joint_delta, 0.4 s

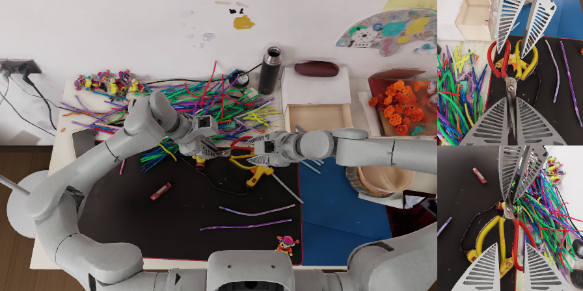R joints 63 -64 -137 -136 46 -29 10, 442 -50 142, 29 50 -82, 94 1 34, 46. L joints 6 54 48 -124 -7 61 -74, 438 70 143, 2 -44 -90, -100 -5 1, 14. Camera -15 40 1256, 39 1 -92, 0 -100 -1

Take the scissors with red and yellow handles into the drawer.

R492509503505503502495501 L500500500500500500500486
